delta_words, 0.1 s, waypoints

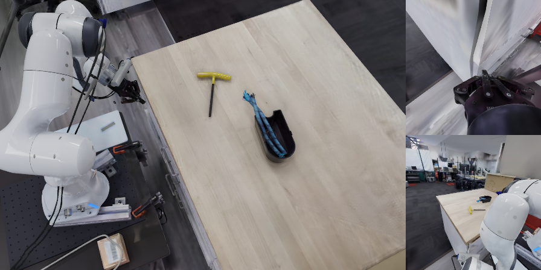R -276 1256 781, 71 65 -28, -35 -1 -93, 0. Camera 1014, 0 90 44, 100 0 0

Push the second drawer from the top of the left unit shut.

R up 6 away 5 ccw 1 tipright 1
